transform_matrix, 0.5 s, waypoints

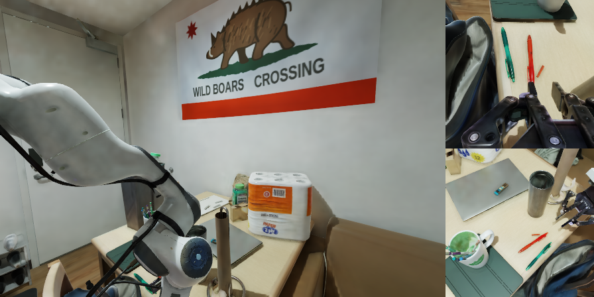R 502 -119 89, 20 71 -67, 98 -12 17, 28. Camera 224 -624 575, 74 66 -11, 67 -75 -2
matrix: -0.046 0.978 0.203 0.502 0.690 -0.116 0.715 -0.119 0.722 0.173 -0.670 0.089; gripper: 0.028

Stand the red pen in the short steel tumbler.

matrix: -0.068 0.984 0.166 0.512 0.625 -0.088 0.775 -0.144 0.777 0.157 -0.609 0.064; gripper: 0.029
